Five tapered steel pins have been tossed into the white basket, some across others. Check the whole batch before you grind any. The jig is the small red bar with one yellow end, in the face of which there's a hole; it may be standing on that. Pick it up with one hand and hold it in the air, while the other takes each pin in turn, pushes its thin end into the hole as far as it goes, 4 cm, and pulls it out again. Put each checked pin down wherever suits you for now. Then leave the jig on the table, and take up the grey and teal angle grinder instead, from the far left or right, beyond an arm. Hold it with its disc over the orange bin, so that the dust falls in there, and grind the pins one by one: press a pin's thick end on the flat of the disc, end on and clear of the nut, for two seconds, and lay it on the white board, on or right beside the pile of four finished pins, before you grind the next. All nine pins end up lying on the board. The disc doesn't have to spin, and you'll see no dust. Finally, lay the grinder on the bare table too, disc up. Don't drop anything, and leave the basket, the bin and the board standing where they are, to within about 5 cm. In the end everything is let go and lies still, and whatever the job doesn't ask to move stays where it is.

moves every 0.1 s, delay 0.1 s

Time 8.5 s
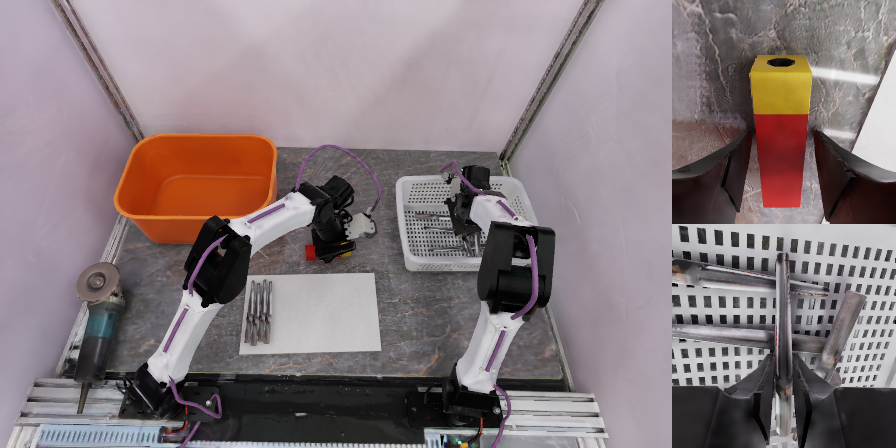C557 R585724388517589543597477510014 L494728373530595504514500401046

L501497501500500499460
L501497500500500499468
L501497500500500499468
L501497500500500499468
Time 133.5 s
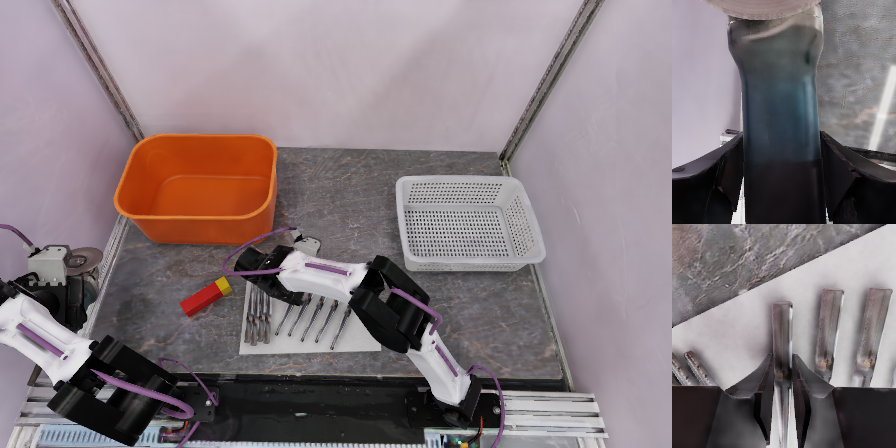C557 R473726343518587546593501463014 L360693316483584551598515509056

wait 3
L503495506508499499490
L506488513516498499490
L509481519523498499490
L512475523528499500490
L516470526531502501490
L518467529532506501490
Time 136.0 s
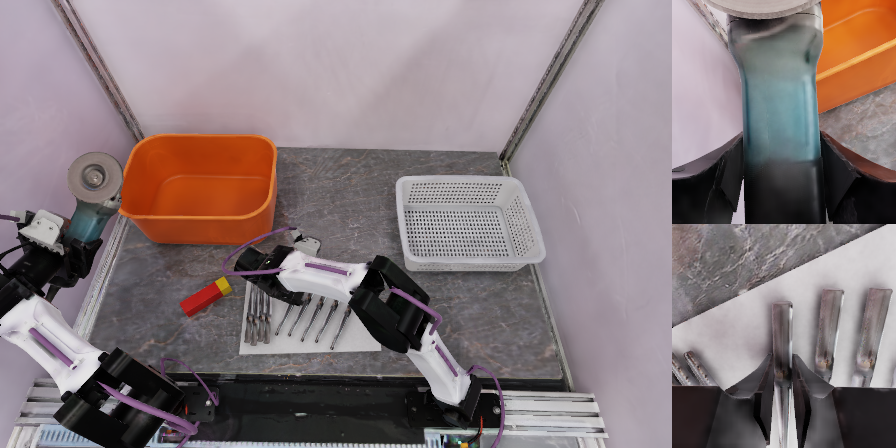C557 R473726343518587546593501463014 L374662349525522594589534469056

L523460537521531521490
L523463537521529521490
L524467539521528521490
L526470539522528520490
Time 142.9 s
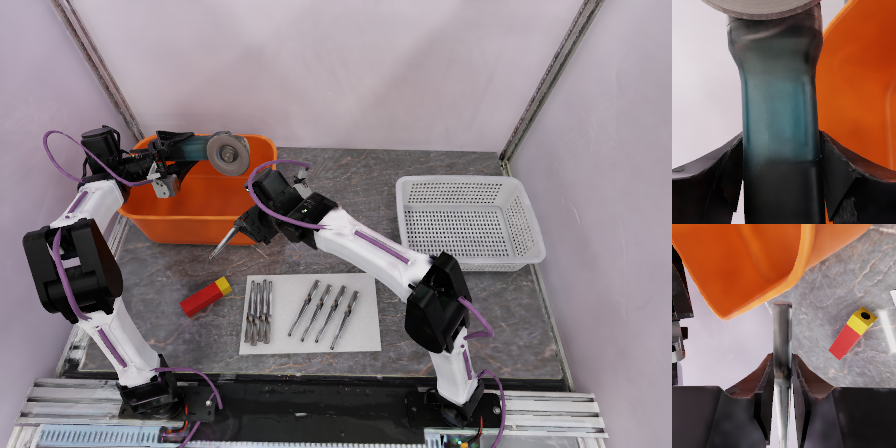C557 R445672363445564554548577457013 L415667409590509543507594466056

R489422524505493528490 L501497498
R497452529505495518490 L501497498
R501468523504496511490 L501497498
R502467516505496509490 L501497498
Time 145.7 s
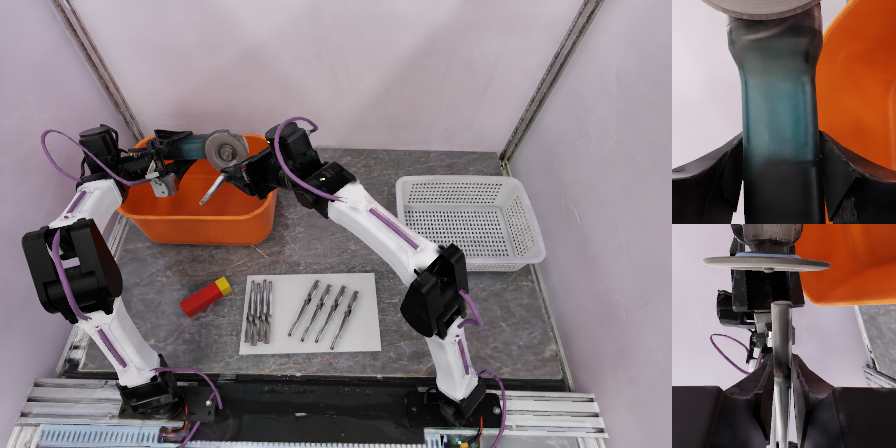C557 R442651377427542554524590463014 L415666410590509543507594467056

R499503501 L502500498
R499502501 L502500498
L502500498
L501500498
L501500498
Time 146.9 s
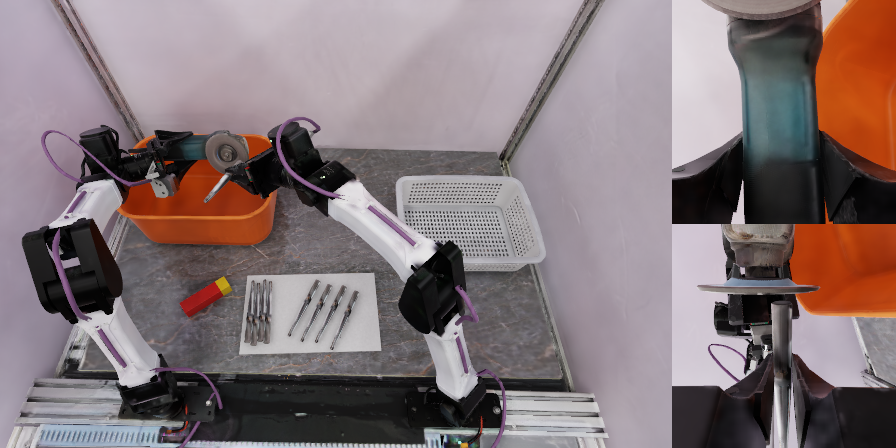C557 R443654381429544555524589461014 L415667410590509543507594466056

R502489515502502503490 L501498498
R503492516502503502490 L501498498
R504493515502503502490 L502498498
R505494514502504501490 L502498498
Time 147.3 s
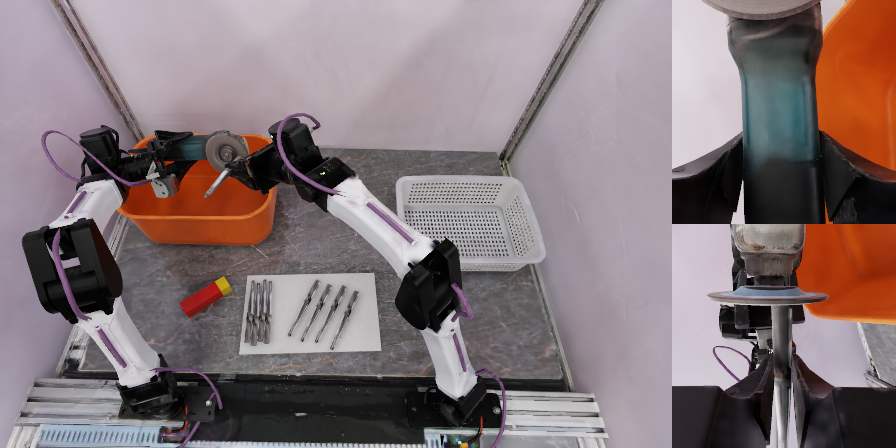C557 R443654382428542555523589462014 L415667410590509544507594466056

R506494513502504501490 L502498498
R507494513502504501490 L502498498
R507494513502504501490 L502498498
R507494513502504501490 L502498498
R506494512502504501490 L502498498
R506494511502504501490 L502497497
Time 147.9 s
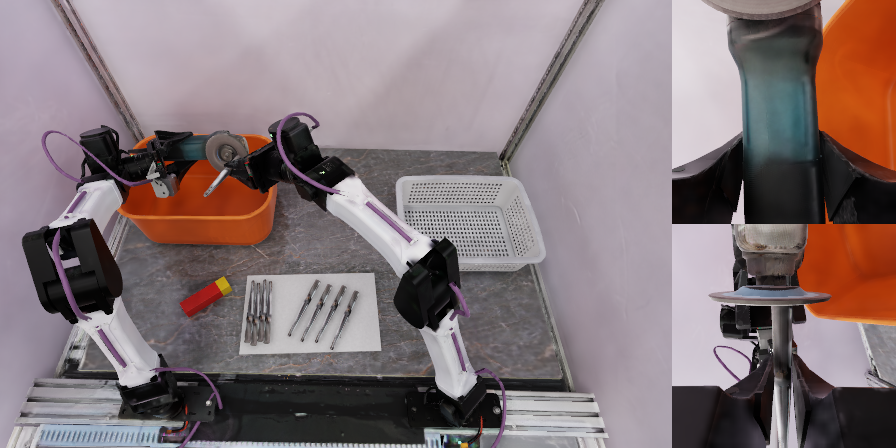C557 R442654383428542555523590462014 L414667410589509544507594466056

R506494510502504500490 L503497497
R506495509502504500490 L503497496
R505496508501503500490 L503497496
R504500505 L503497496501503498490
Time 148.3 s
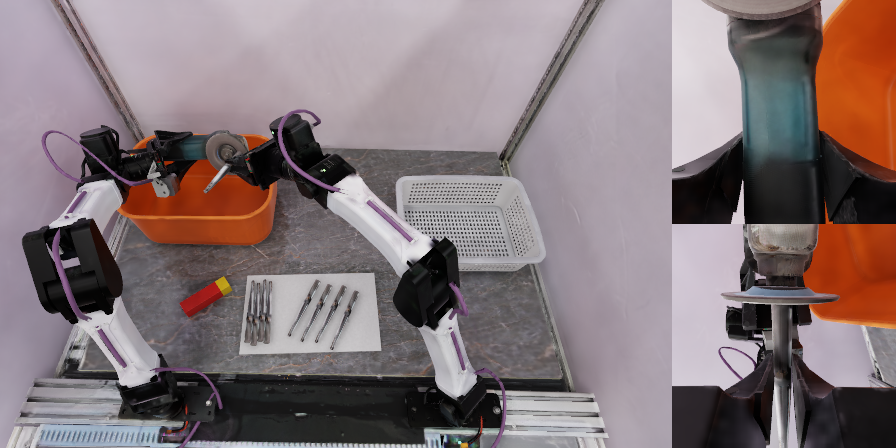C557 R443652384428541556522590463014 L414667410589510545507594466056

R504501504 L504496496501503498490
R503502503 L504496495501503498490
R502502502 L504494495501503498490
R502502502 L504493495502504499490
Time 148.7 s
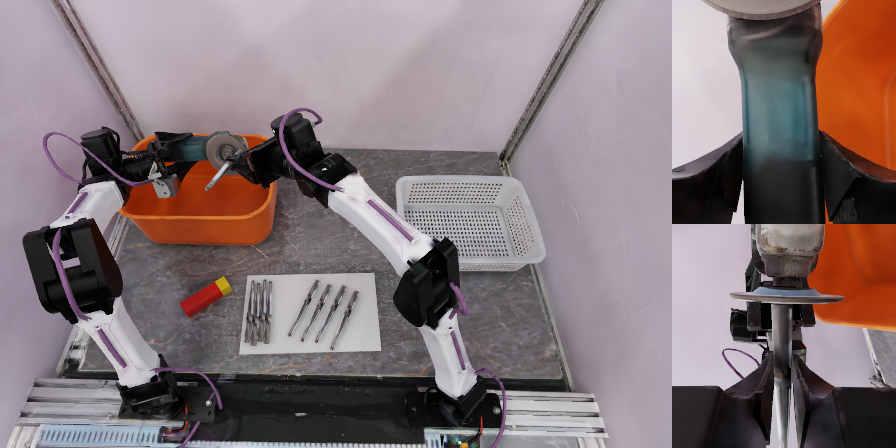C557 R443651385428540557522590463014 L414668410588510546508593465056

R501502501 L504492496502504499490
R501502501 L504493495502504499490
R501502501 L504493495502504499490
R501502501 L504493495502504499490
R501502501 L504493495502504499490
R501502501 L504493495502504499490
R501502501 L504493495502504499490
R501502501 L504493495501504499490
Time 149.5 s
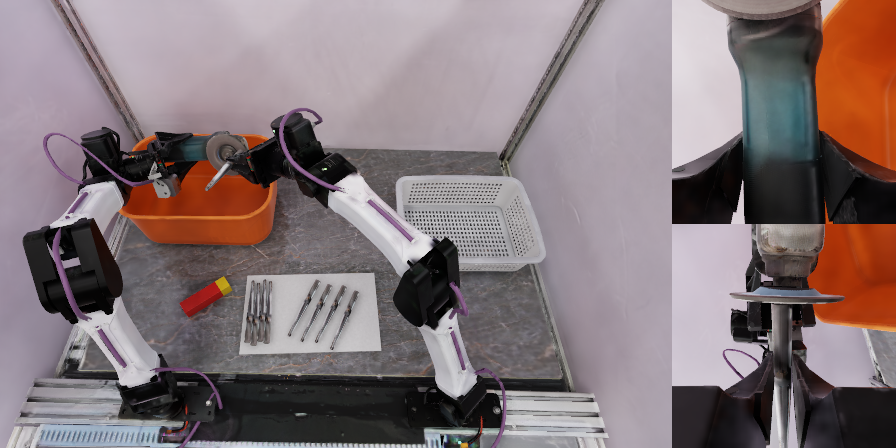C557 R443652385428541557522590463014 L414668410588510546507594466056

R501502501 L504493495501504499490
L504493495501504498490
L504491496502504498490
L504490496502504498490
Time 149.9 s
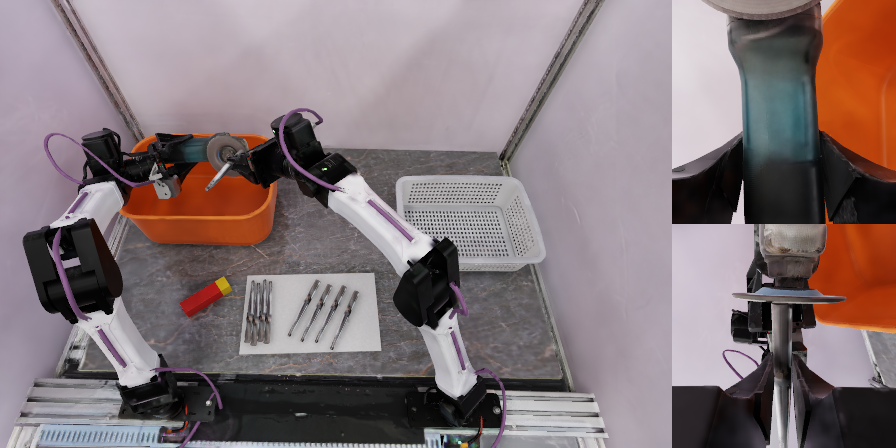C557 R444652385429541557522590463014 L414669410588511546507593465056

L504490496502504498490
L504490496502504498490
L504490496502504498490
L504490496503504498490
L505491495502504498490
R500502499 L505493495502504498490
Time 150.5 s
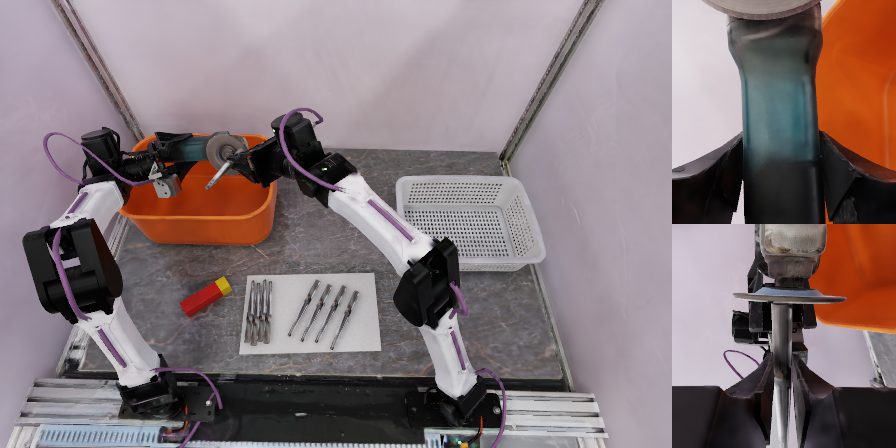C557 R444651386429540558521591463014 L414668410588510546507593465056

R500504498 L505494494501505498490
R500504498 L505495494501505498490
R500505498 L505496493501505498490
R501504498 L505496493501505499490
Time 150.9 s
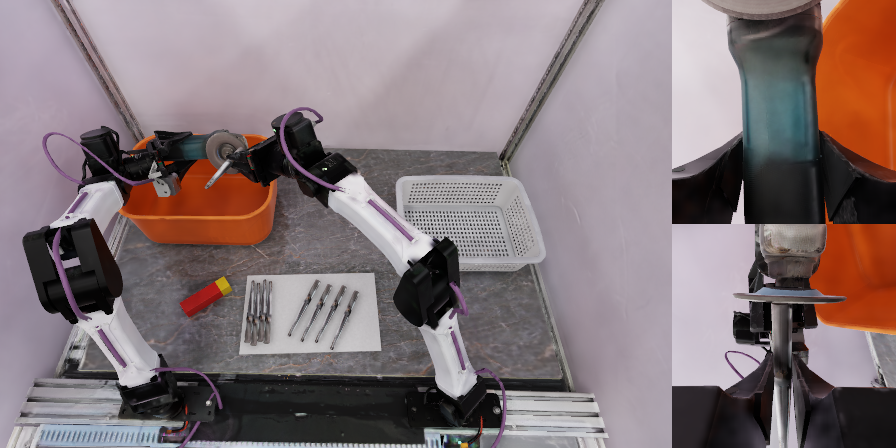C557 R444651386429539558521591464014 L414668411588510546508594466056

R501504498 L505496493501505498490
R500504498 L505496493501505498490
R499503485497498498490 L505496493500505498490
R497502471495495497490 L505496493501505498490
R496496459494493498490 L505497493500505498490
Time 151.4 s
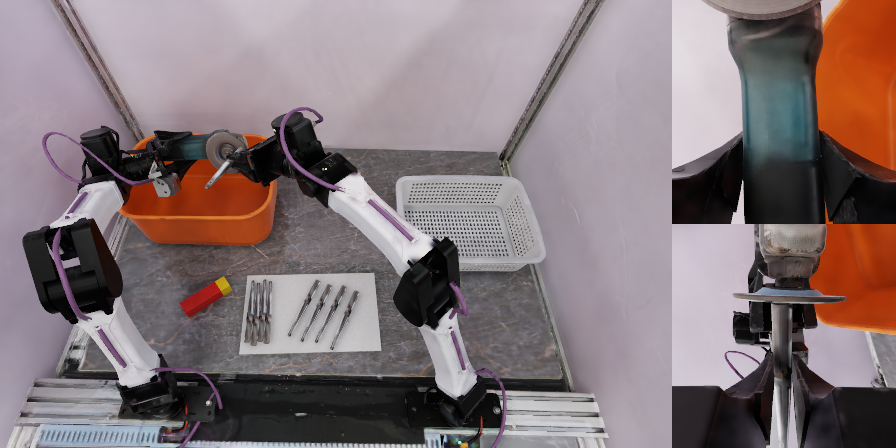C557 R444651386429540558521591463014 L414668411588510547507594466056

R493486448493491499490 L505496493500505498490
R489476449496490502490 L506497493500505498490
R486466452499489505490 L505500494499505498490
R485465458501489507490 L504505496499505497490
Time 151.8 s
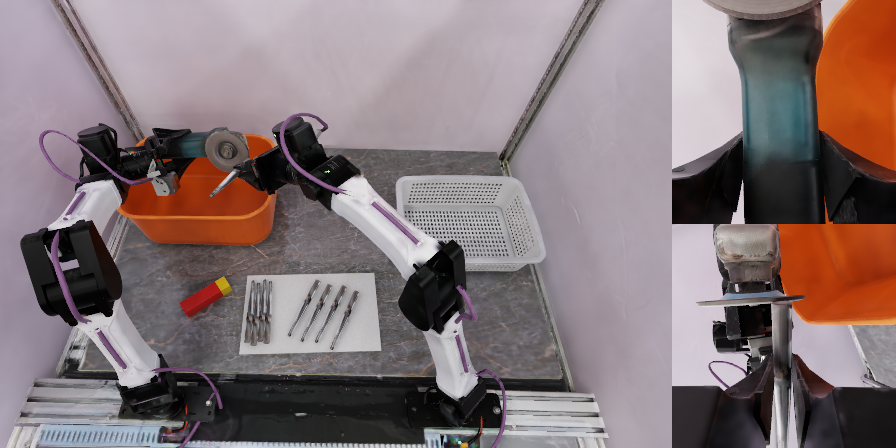C557 R447655382433548557526586457014 L414665410588510546506595468056

R483466461502488508490 L504510497497504497490
R482468463502488508490 L503512498497503497490
R482468464502488508490 L502512499497503498490
R482467464502488508490 L502512499497503498490
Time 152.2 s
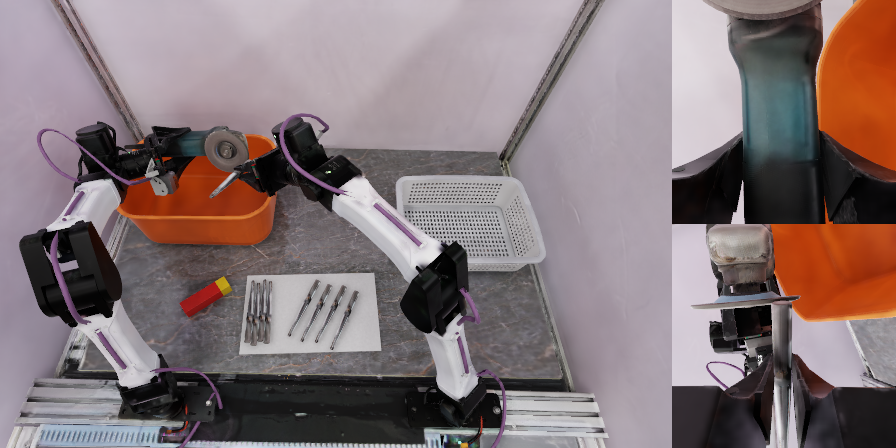C557 R448654381434549557526586456014 L414663410589509545506595469056

R482467464502488508490 L502512498497503498490
R483468466502488508490 L502512499497502498490
R486472472502490507490 L501512500497501498490
R491481482501492506490 L500512501497501498490
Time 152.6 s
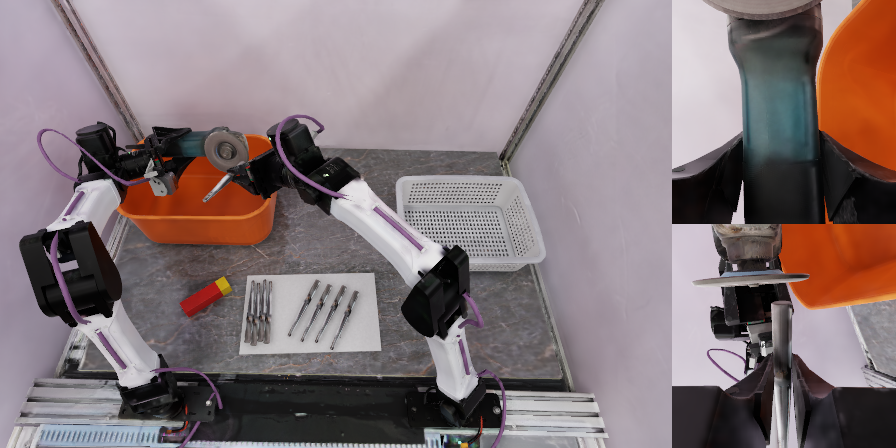C557 R445650375431547555526587458014 L415663409590508544506595469056

R495491493500495504490 L500512501497501499490
R497499501500497502490 L500513501497501499490
R498501504 L500512501497500499490
R499502505 L500509500
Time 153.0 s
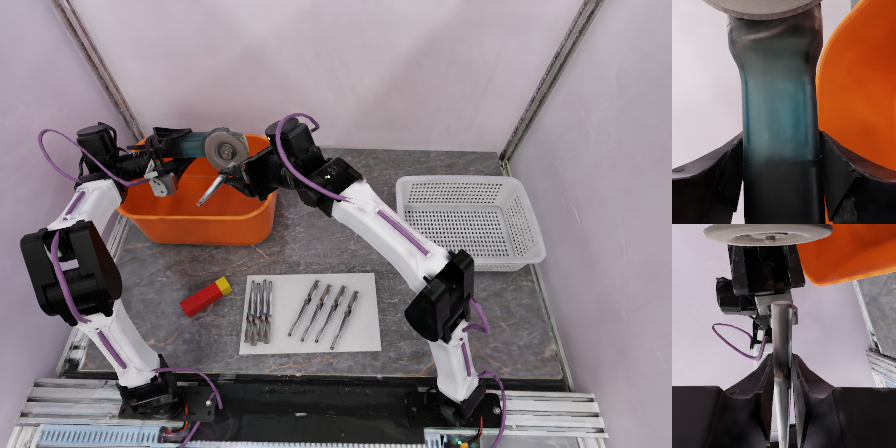C557 R443646371426544550525588460014 L415664409590508543507595469056

R499502506 L500505499
R498503505 L500502499
R499503505
R499504505
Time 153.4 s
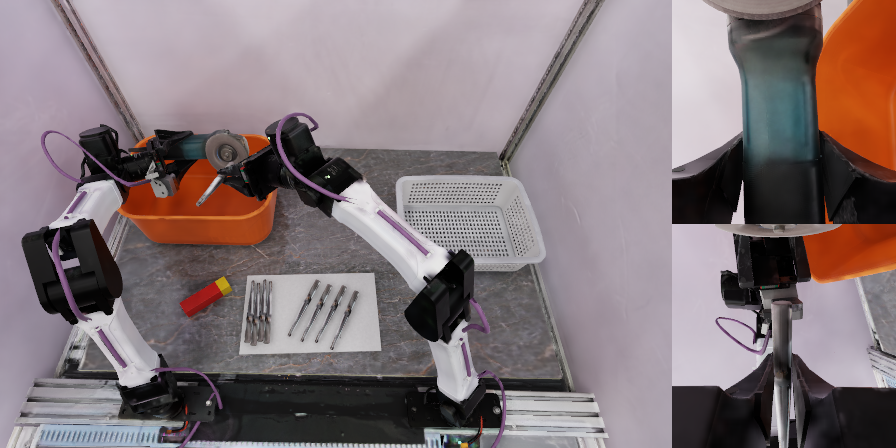C557 R443645371425543550524589460014 L415666409590508543507594467056

R499504504
R499505504
R500506503
R501504503
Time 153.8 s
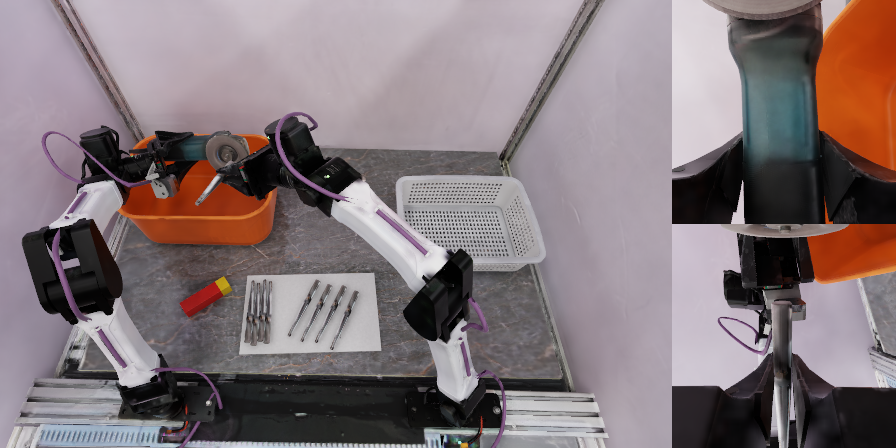C557 R442645371425543550524589461014 L415666409590508543507594467056

R501502502
R502501501
hold
hold
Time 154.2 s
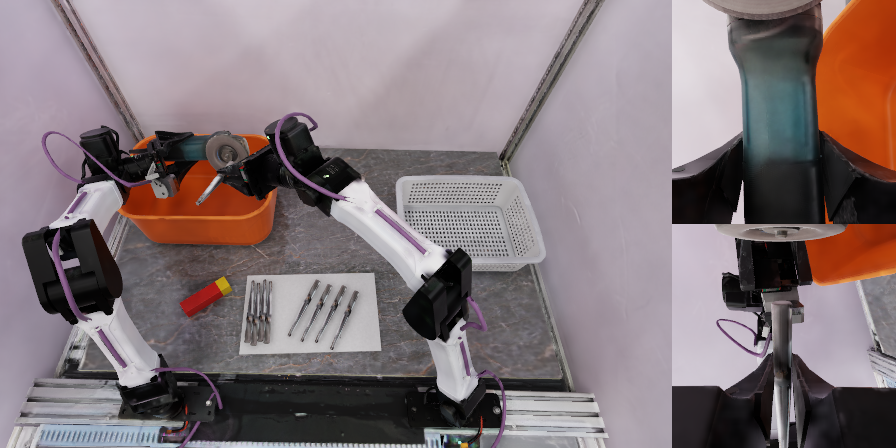C557 R442646372425543550524589460014 L415666409590508543507594466056

hold
R507516496503503490490
R513532492507505480490
R523555479511504466490
R531572466513502454490
R534573452514496451490
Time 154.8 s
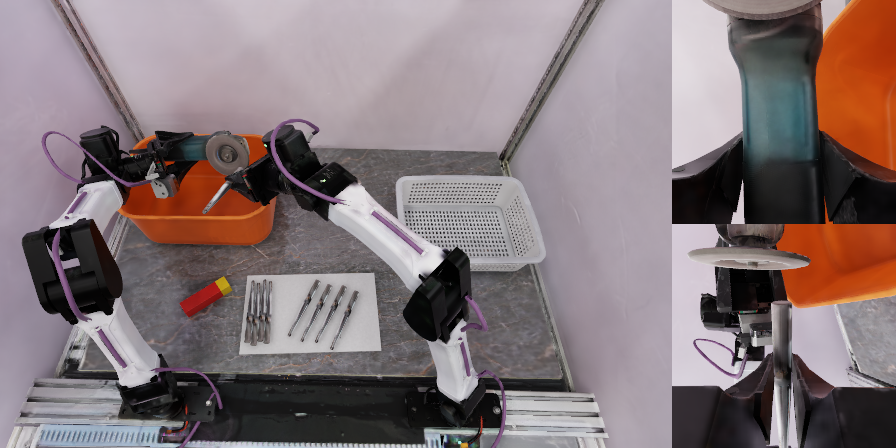C557 R445657372436552556537585463014 L415666409590508543507594466056

R535565449515492452490
R537563453513489454490
R538564458512487454490
R536569461510485454490
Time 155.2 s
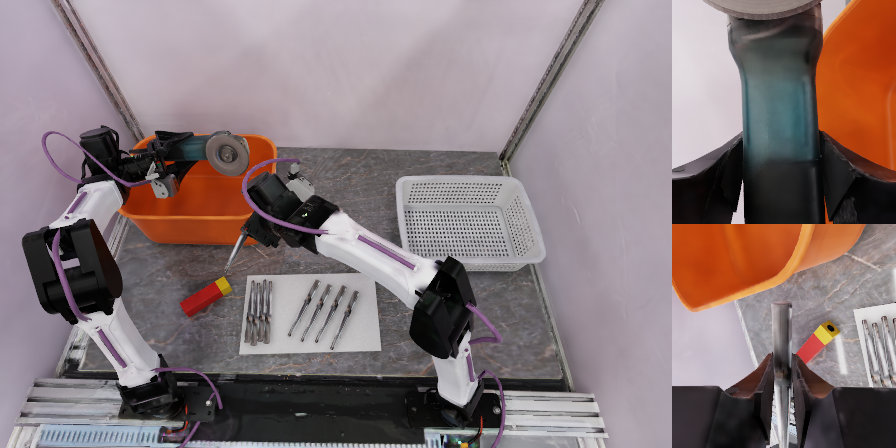C557 R451678358457569558573564477014 L415666409590508543507594466056

R535572460509483454490
R530576460505482457490
R527583461501483459490
R524583471497487465490
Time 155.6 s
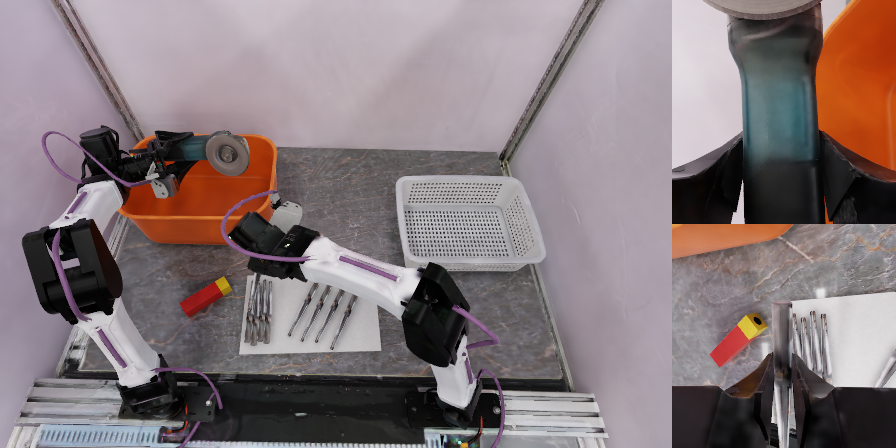C557 R455696347473577558593537495014 L415666409590508543507594466056

R524580479495492469490
R524561487495496476490
R522545491497498480490
R520526491498498485490
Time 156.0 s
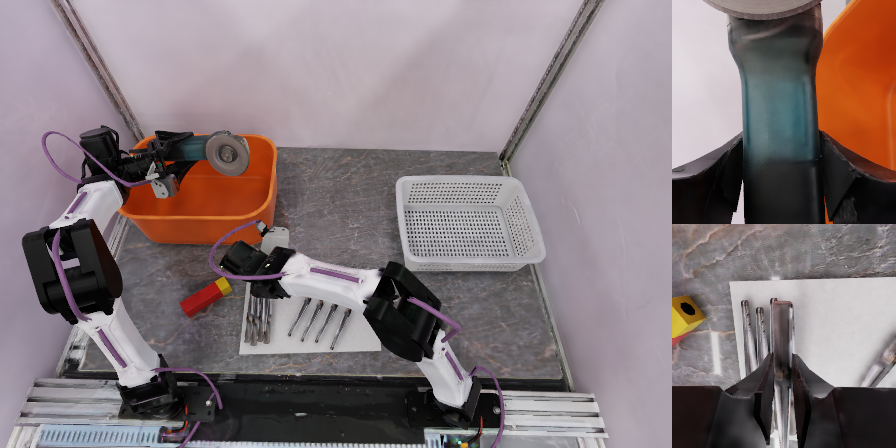C557 R457717342486584552599516501014 L415666409590508543507594466056

R518515492500498488490
R517508492500498490490
R517506492500499490490
R516507492500499490490
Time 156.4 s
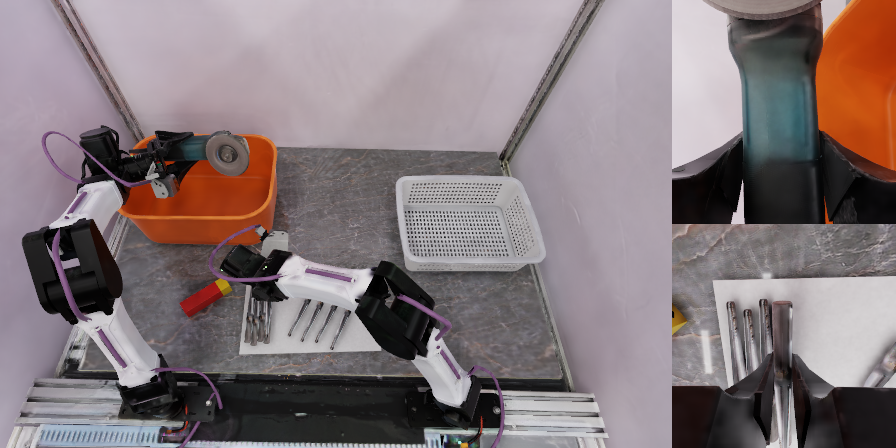C557 R457720342488585551599513502014 L415666409590508543507594466056

R516507492500499490490
R515506492500499491490
R513506493499499492490
R510505495499499494490
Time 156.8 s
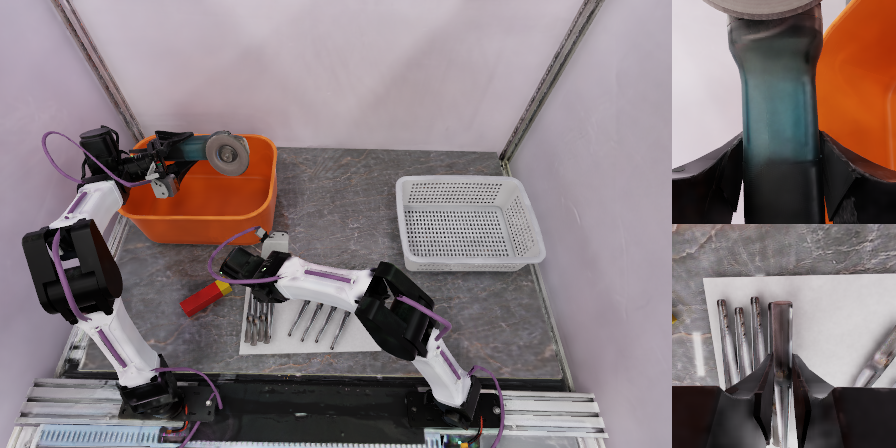C557 R459720341491585552600509502014 L415666409590508543507594466056

R507504497499500496490
R504504499
R501503499
R500502500
